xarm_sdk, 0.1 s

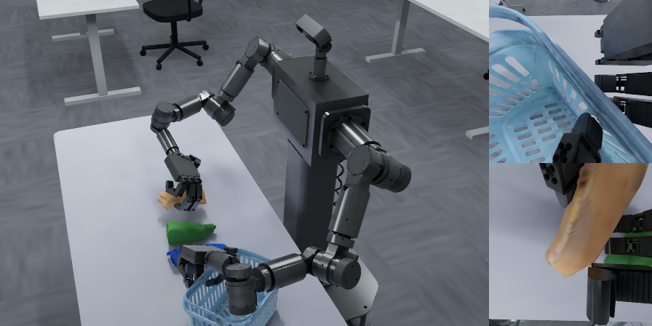R 441 -123 67, 26 -5 -96, -26 -96 -3, 51, tips -58 -61 140, -75 -127 141, -45 -133 134, -6 -90 65. L 494 349 114, 5 39 -92, 57 -77 -29, 6, tips -57 98 111, -55 107 107, -30 130 118, -11 105 33. Base. Camera 746 1407 1276, -28 -78 -56, -94 33 0
right.set_servo_cartesian([440.9, -123.3, 67.0, -178.5, -15.2, -15.7])
right.set_gripper_position(350)
right.move_thumb(-58.4, -61.1, 140.1)
right.move_index(-75.3, -126.8, 141.4)
right.move_middle(-44.9, -132.6, 134.3)
right.move_ring(-5.5, -90.4, 64.8)
left.set_servo_cartesian([494.4, 349.3, 113.9, -162.2, -15.3, 31.8])
left.set_gripper_position(42)
left.move_thumb(-57.3, 97.8, 110.7)
left.move_index(-54.5, 107.5, 107.1)
left.move_middle(-30.1, 130.5, 118.0)
left.move_ring(-11.0, 104.8, 32.7)
base.move(0.0, 0.0, 0.0)

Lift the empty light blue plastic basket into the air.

right.set_servo_cartesian([438.1, -117.9, 40.2, -178.3, -15.0, -15.6])
right.set_gripper_position(317)
right.move_thumb(-58.6, -60.9, 140.3)
right.move_index(-75.5, -127.2, 141.6)
right.move_middle(-45.0, -132.8, 134.4)
left.set_gripper_position(0)
left.move_thumb(-57.4, 98.7, 109.3)
left.move_index(-54.4, 107.1, 106.8)
left.move_middle(-22.9, 103.4, 96.7)
left.move_ring(-11.2, 104.8, 32.2)
